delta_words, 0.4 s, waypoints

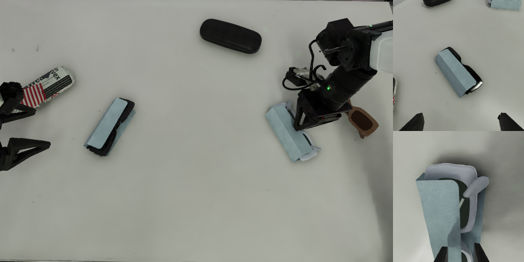R 233 672 354, -31 94 -14, 87 34 35, 23. L -298 575 295, 71 58 41, 51 -1 -86, 77. Camera 712, 0 89 45, 100 0 0

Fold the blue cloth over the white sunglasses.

R up 3 away 1 tipaway 0 open 1 L right 0 open 1
